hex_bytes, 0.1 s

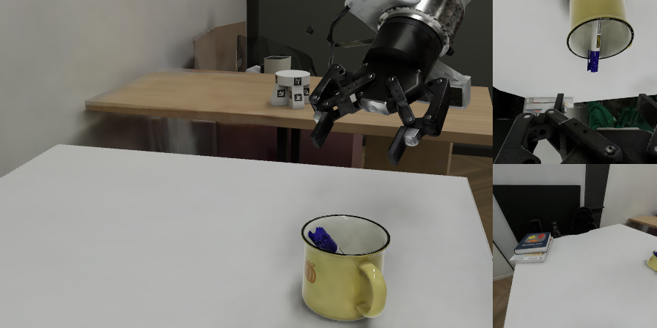R 111 205 580, -48 63 -61, 78 0 -62, 88. Camera 381, 0 35 94, 100 0 0

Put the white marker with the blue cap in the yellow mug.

80080080080080080000C
